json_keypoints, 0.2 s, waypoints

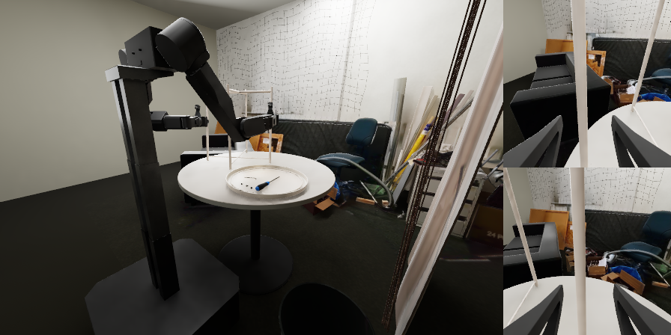R 676 -82 313, 86 51 -4, 51 -86 2, 51. L 429 319 295, 87 49 -7, 49 -87 0, 50. Camera -384 -854 409, 71 63 -31, 67 -75 0
{"right": {"points": [572.6, -143.5, 316.8, 657.6, -51.8, 311.9, 693.7, -112.4, 313.3]}, "left": {"points": [324.2, 260.3, 303.0, 445.8, 288.1, 294.9, 411.4, 349.5, 294.7]}}

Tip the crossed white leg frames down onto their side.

{"right": {"points": [581.6, -136.8, 309.7, 666.0, -44.7, 301.7, 702.8, -106.2, 302.1]}, "left": {"points": [335.1, 268.9, 300.4, 456.4, 298.9, 292.4, 420.0, 360.6, 292.2]}}
